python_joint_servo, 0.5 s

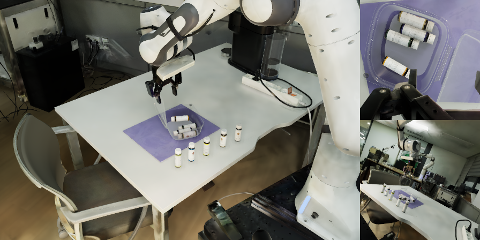R joints 35 28 -21 -107 2 131 11, 610 149 193, 0 -14 -99, -5 99 -14, 69. Camera -307 679 836, 69 -44 -58, -54 -84 0
arm.servo_j([0.614, 0.483, -0.362, -1.871, 0.042, 2.282, 0.184])
arm.gripper.move(0.069)

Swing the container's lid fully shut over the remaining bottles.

arm.servo_j([0.308, 0.387, -0.219, -2.090, 0.583, 2.439, -0.246])
arm.gripper.move(0.070)
